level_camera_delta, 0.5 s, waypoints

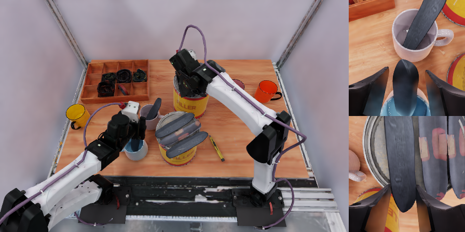R 55 636 491, -4 78 63, 97 -12 21, 36. L -165 737 391, 25 49 84, 96 0 -29, 58. Camera 854, -1 86 51, 100 2 0

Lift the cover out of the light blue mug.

R506497500500500500464 L501499499500501500499
